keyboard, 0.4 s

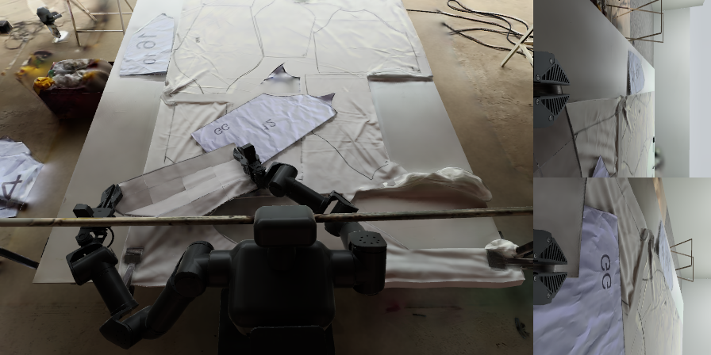R -139 1122 806, -48 41 78, 85 0 53, 9. L -614 1049 568, 0 24 97, 100 0 0, 11. Camera 1166, 0 86 51, 100 0 0

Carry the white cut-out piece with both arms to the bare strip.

R> w1 x9 L> x11
